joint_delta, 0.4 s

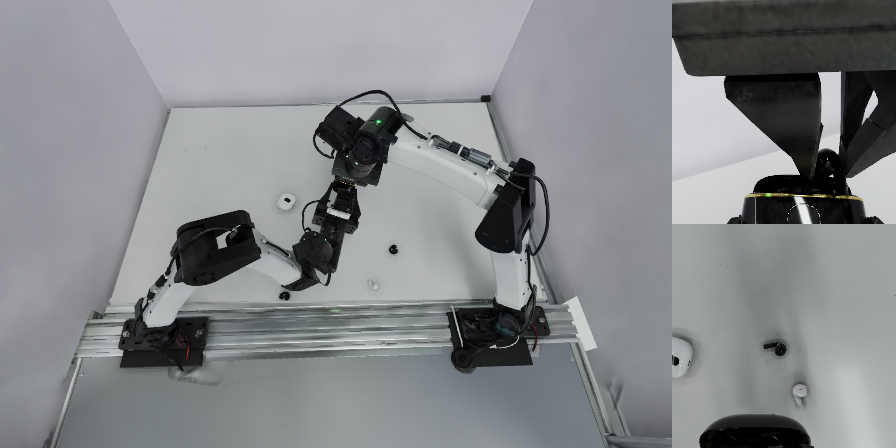R joints 54 117 117 -71 16 66, 311 -56 208, 40 9 -91, -22 -96 -19, 17. L joints -72 130 62 86 -57 28, 283 -30 181, 95 -26 16, -21 -95 -24, 54. Camera -197 -12 876, 49 0 -87, -3 -100 -2

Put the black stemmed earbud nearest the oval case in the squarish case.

R516503504485516522486 L500501503505498501489
